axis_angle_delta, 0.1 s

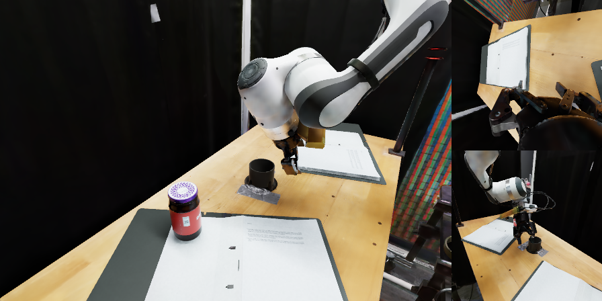R 571 64 103, -13 -59 -80, -33 78 -53, 88. Camera 358 661 474, 55 -67 -50, -77 -63 -1

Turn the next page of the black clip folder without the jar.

position: -2.9 -4.8 -0.2; rotation: -0.91 -0.11 -0.41 6.4
